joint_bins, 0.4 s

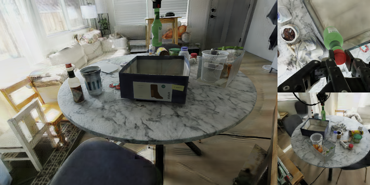R joints 5 21 -12 -79 3 101 -6, 676 -57 359, 2 -2 -100, 2 100 -2, 24. Camera 245 569 339, 59 -64 -49, -76 -65 -6

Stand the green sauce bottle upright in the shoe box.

132 145 132 113 129 160 134 0
